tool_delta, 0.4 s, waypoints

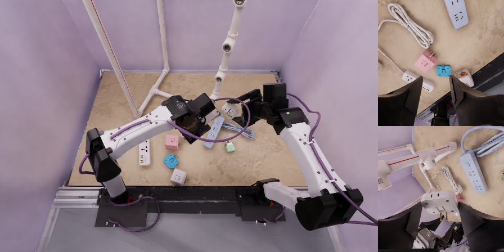R 185 614 414, -34 69 64, 33 72 -61, 71. L -2 671 331, 17 94 30, 61 14 -78, 54. Camera 855, 0 88 48, 100 0 0

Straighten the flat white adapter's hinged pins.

R457487470526505518459 L529511476505525475499
